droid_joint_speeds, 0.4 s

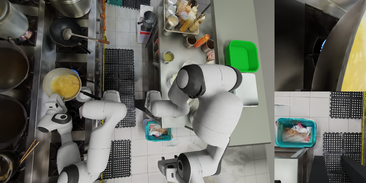R joints 0 -38 1 -159 0 120 44, -328 -207 395, 1 1 -100, -2 100 1, 78. L joints -4 73 -55 -144 53 153 30, 75 608 109, 71 -1 -70, 70 2 71, 13. Camera 54 105 1045, 9 -15 -98, -1 -99 15

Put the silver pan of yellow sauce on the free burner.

[0.00, 0.00, 0.00, 0.00, 0.00, 0.00, 0.00, 0.00, 0.36, 0.00, -0.05, 0.01, -0.13, -0.22, 0.25, 1.00]
